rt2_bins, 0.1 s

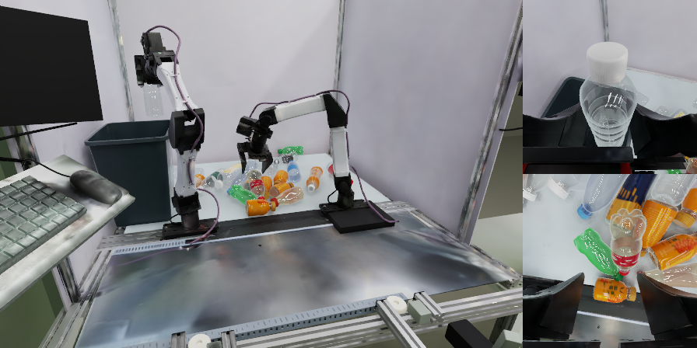R 174 37 156, 49 15 -86, 9 -99 -12, 82. L 272 411 510, 93 31 -21, 30 -95 -5, 56. Camera -994 251 608, 91 -19 -37, -22 -98 -2

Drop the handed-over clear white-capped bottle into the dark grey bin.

0 128 127 128 128 128 128 14 129 133 118 126 137 131 208
